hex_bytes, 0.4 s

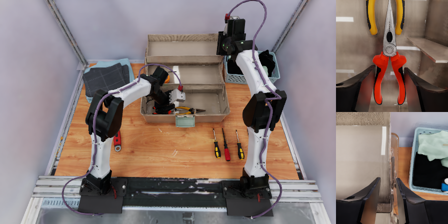R 254 625 715, 0 54 84, 100 0 0, 26. L -24 812 487, 50 87 0, 1 -1 -100, 47. Camera 854, -1 86 50, 100 2 0

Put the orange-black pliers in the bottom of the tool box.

800800800800800800B3F7FC7F97ED800800800501
